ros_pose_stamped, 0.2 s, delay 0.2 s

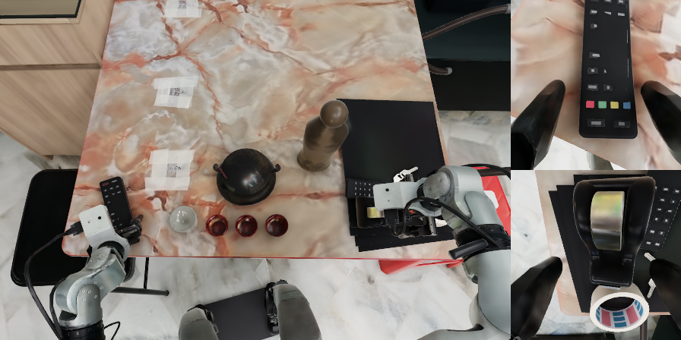R 230 -363 427, 1 3 -100, 97 -26 0, 74. L 363 214 355, 63 9 -77, 16 -99 1, 68. Camera 144 -33 1080, 35 -9 -93, -25 -97 0
right_pose: {position: {x: 0.2296, y: -0.3629, z: 0.4273}, orientation: {x: -0.793, y: -0.610, z: -0.013, w: 0.007}}
right_gripper: {position: 0.0739}
left_pose: {position: {x: 0.3629, y: 0.2142, z: 0.3554}, orientation: {x: -0.938, y: -0.075, z: -0.338, w: 0.021}}
left_gripper: {position: 0.0675}

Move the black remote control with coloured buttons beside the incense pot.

right_pose: {position: {x: 0.2313, y: -0.3563, z: 0.4499}, orientation: {x: -0.786, y: -0.613, z: -0.076, w: 0.021}}
right_gripper: {position: 0.0746}
left_pose: {position: {x: 0.3638, y: 0.2135, z: 0.3489}, orientation: {x: -0.939, y: -0.073, z: -0.335, w: 0.023}}
left_gripper: {position: 0.0252}
